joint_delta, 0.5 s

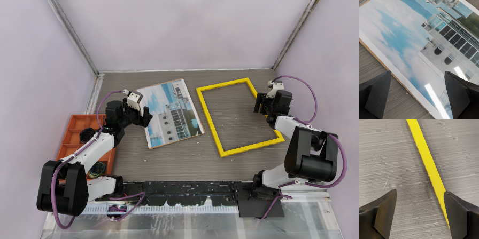R joints -14 87 41 14 -4 -7, 398 -398 96, 83 -15 -53, -13 -99 7, 66. L joints -9 71 32 12 20 7, 344 202 132, 78 -46 -43, -49 -87 4, 77. Camera -115 14 859, 50 2 -87, 0 -100 -2

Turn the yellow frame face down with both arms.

R434642676347354335489 L385470550383545546492
